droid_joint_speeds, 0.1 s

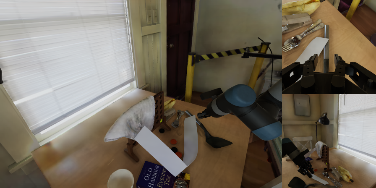R joints -217 -79 145 -189 -112 20, 385 -241 112, 18 -61 -77, -91 -41 11, 38. Camera 567 374 581, 20 -86 -48, -98 -17 -10

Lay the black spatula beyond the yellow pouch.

[-0.05, 0.59, 0.09, -0.71, 0.05, -0.04, 0.62]
